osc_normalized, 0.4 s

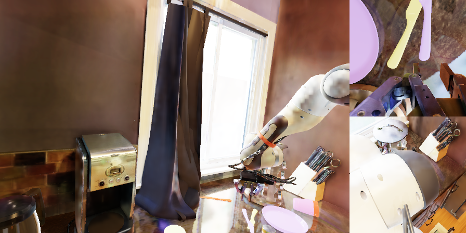R 523 -158 71, 5 -7 -100, 69 72 -1, 34. Camera 50 619 538, 84 -54 -10, -54 -84 8

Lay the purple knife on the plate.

[0.003, 0.007, -0.206, 0.000, 0.000, 0.000, 0.24]
